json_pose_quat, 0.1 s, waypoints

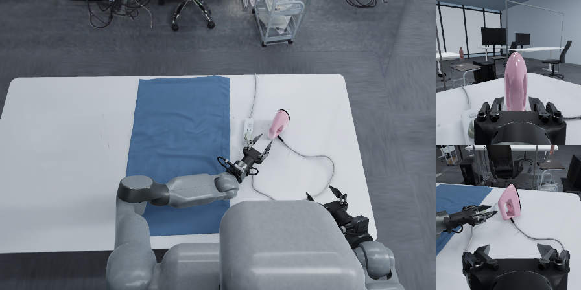R 297 -333 204, 78 22 -58, 26 -97 -2, 89. L 546 -184 88, 78 -61 -16, -62 -79 0, 50. Camera 31 48 1287, 38 -2 -93, -1 -100 2
{"right": {"position": [0.297, -0.333, 0.204], "rotation": [0.070, -0.881, -0.112, -0.454], "gripper": 0.089}, "left": {"position": [0.546, -0.184, 0.088], "rotation": [0.210, 0.721, -0.248, 0.612], "gripper": 0.050}}

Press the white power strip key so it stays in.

{"left": {"position": [0.556, -0.154, 0.088], "rotation": [0.185, 0.775, -0.271, 0.539], "gripper": 0.000}}
